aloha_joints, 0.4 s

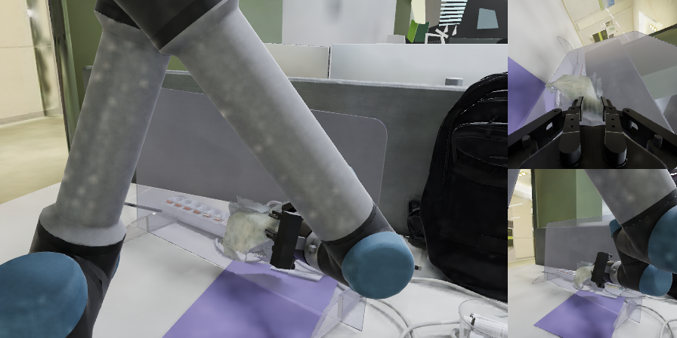R joints -239 -69 123 -75 -24 -231, 474 -95 172, 59 79 -15, 36 -9 93, 26. Camera -283 -409 555, 86 41 -31, 43 -90 0
[-4.177, -1.209, 2.147, -1.306, -0.422, -4.025, 0.30]

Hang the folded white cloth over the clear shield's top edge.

[-4.175, -1.251, 2.132, -1.251, -0.419, -4.023, 0.00]
